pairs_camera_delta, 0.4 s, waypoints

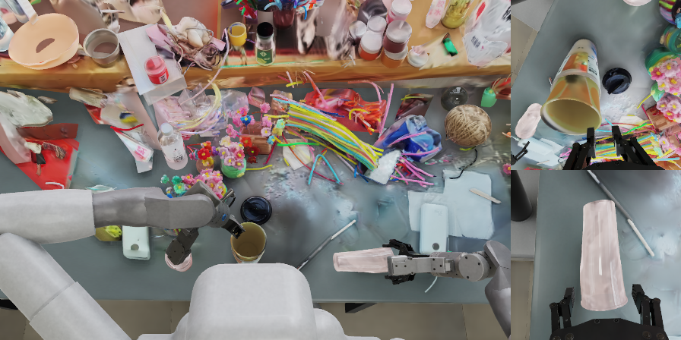R 342 235 1226, -55 12 83, -5 -99 11, 72. L -48 123 1094, 23 24 94, -65 -68 33, 22. Camera 1315, 0 -36 -93

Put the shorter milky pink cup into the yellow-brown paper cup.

R: position x=+0 y=+0 z=+0 grip=+1 | L: position x=-34 y=-14 z=-5 rotation rx=-6.3 ry=-4.4 rz=-25.4 grip=+1
